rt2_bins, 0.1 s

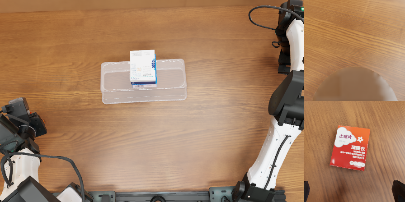R 427 -475 116, -13 -55 -82, -93 35 -9, 96. L 276 426 81, 69 22 -69, 31 -95 0, 28. Camera 30 31 907, 33 -1 -94, -3 -100 0

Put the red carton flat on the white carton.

0 128 120 126 127 128 123 1 128 128 128 128 128 128 189
